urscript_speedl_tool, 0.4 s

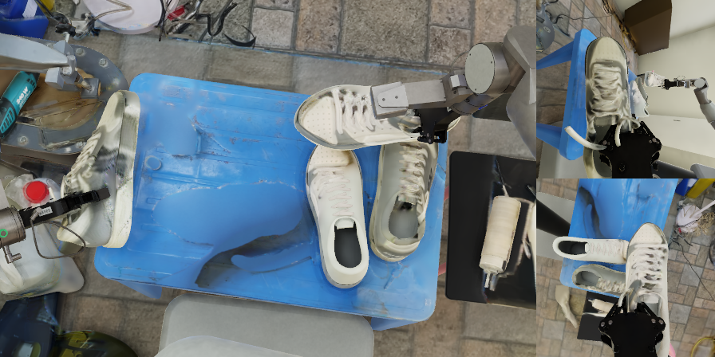R 247 1062 364, -24 97 -1, -10 -2 99, 12. L -286 1112 259, 81 42 41, 46 -89 -1, 19. Camera 1269, 0 97 25, 100 0 0

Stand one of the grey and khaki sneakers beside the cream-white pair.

speedl(in_tool([0.007, -0.001, -0.018, 0.01, 0.00, 0.00]), a=5) # right
rq_move(255) # right
speedl(in_tool([0.000, 0.000, 0.000, 0.00, 0.00, 0.00]), a=5) # left
rq_move(255) # left
